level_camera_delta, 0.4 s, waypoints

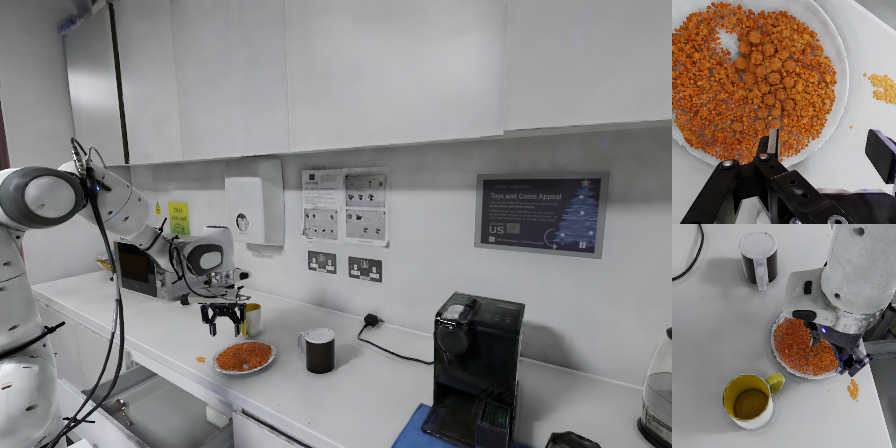R -354 476 979, 1 100 3, -100 1 4, 70. Camera 552, 0 14 99, 100 2 0

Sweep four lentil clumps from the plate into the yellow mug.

R546505505497511501500
